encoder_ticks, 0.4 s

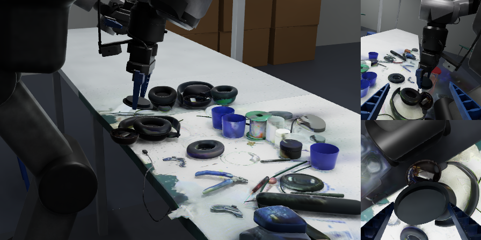R joints -65 -35 74 -113 110 -88 31, 208 -32 120, -17 0 -99, 47 88 -8, 85. L joints -16 62 -34 -74 -21 -86 13, 271 183 252, 0 -100 0, -95 0 32, 94. Camera -140 -1176 513, 35 87 -35, 93 -37 0
1313,1655,2892,759,3303,1043,2402,85,1867,2750,1657,1211,1812,1069,2200,94

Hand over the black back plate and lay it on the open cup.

1312,1672,2947,749,3328,1081,2447,71,1867,2751,1656,1211,1812,1069,2201,96
